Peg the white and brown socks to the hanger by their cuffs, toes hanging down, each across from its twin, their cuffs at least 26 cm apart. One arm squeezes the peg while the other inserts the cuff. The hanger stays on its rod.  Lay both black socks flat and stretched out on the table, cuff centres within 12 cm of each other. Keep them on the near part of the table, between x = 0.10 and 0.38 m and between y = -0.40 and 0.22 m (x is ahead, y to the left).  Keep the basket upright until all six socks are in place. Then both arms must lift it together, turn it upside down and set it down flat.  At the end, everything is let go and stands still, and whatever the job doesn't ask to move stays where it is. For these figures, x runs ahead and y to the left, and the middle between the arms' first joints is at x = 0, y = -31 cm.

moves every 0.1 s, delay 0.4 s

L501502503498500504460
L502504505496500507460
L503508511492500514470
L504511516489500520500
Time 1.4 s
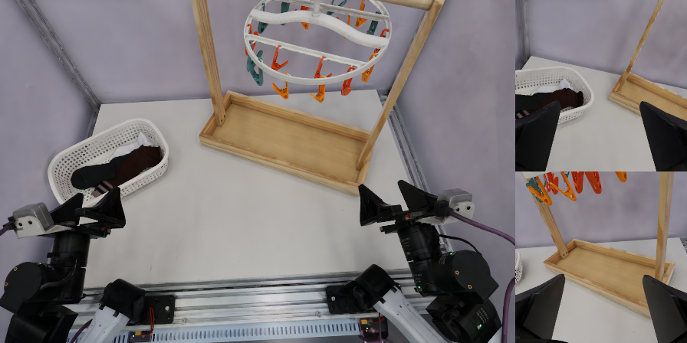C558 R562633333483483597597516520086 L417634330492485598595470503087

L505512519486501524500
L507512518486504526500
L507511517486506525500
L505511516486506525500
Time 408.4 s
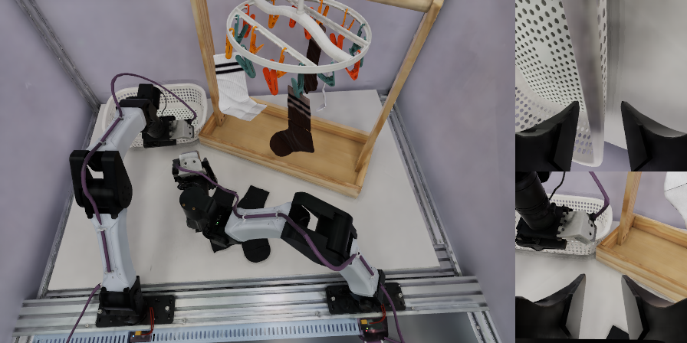C558 R458674376484497599598492516039 L414708416499593538510538408045

L500497505503500500500
L500497505
L499497504
L499497503
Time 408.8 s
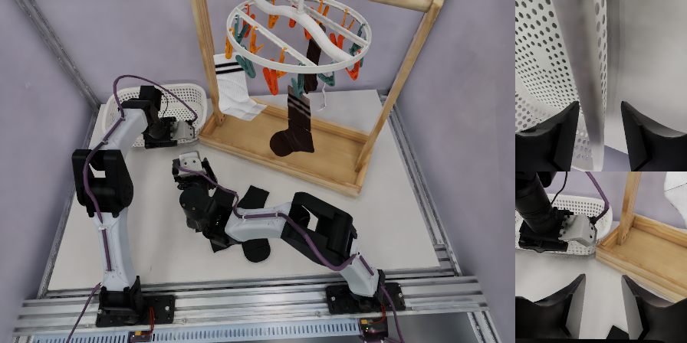C558 R458674376484497599598492516039 L414710417499593538510538408045

L499498502
L499498501
L499498500
hold
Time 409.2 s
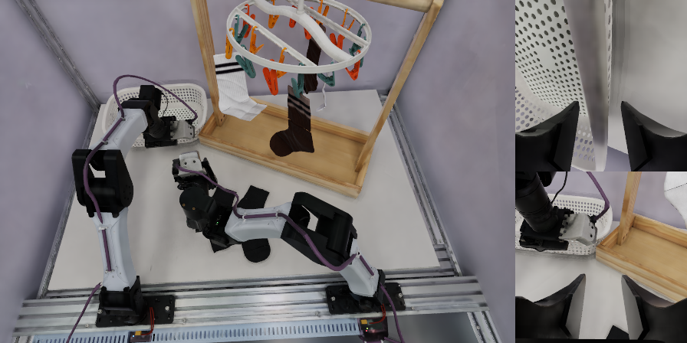C558 R458674376484497599598492516039 L414709418499592539510539409045

L499498500
L499497500
L499497500
L499497500
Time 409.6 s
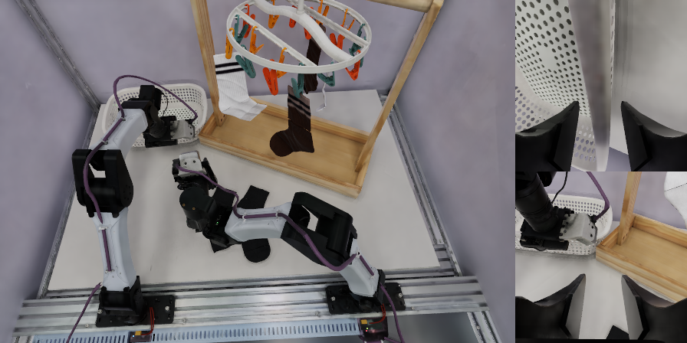C558 R458674376484497599598492516039 L414709418499592540510540409045

L499497500
L499498500
L499497500
L500497500
L500498500
L500498500
L500498500
L500498500
L500498500
L500498500
L500498500
L500498500500500500462
L500498500500500500462
L500498500500500500473
L501497502
L501497503
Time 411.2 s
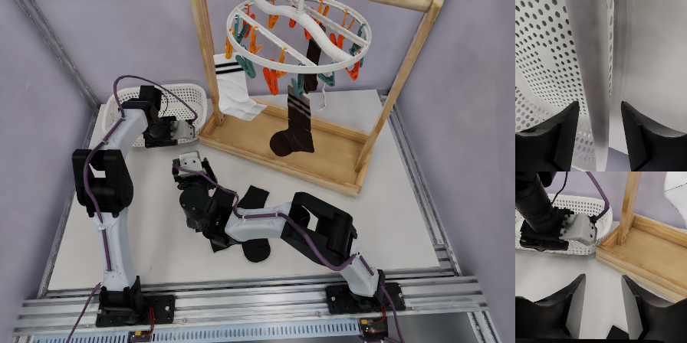C558 R458674376484497599598492516040 L414710418499592540510540409045

L501497503
L500497503
L500497503
L500497503
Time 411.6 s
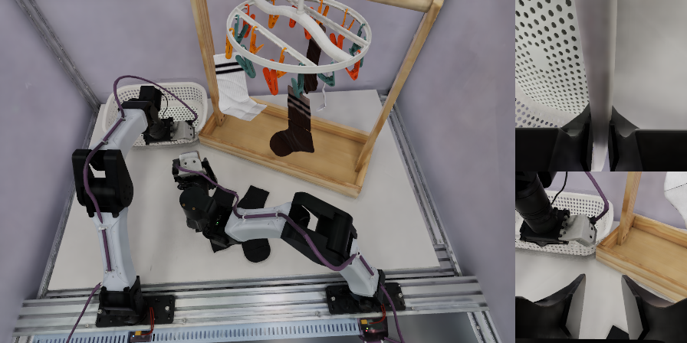C558 R458674376484497599598492516040 L414710417499592539509539408011

L501497503
L501497503
L501497503
L501497503
L500498502
L500499502
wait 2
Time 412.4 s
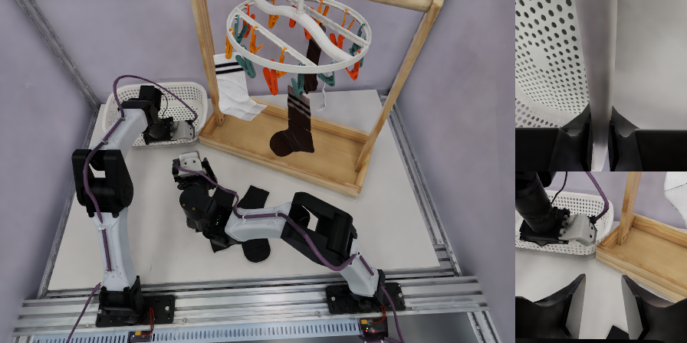C558 R458674376484497599598492516040 L414710417499592539509539408011

hold
hold
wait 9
L496500498
L492500496498501500500
